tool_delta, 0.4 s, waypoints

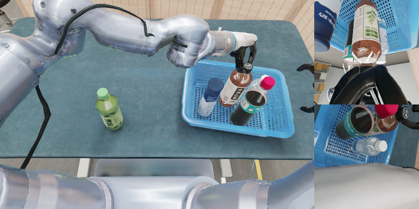R 404 450 315, -30 83 48, -14 -53 83, 96, tips -16 77 132, -24 158 132, -27 83 82, -42 84 70, -57 82 62. L 270 460 396, 54 71 -45, 63 1 77, 29, tips 15 98 114, 34 125 133, 32 80 79, 45 82 66, 61 82 59. Camera 666, 1 86 51, 100 -1 0

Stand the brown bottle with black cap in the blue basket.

L512501509500501500471t500500500
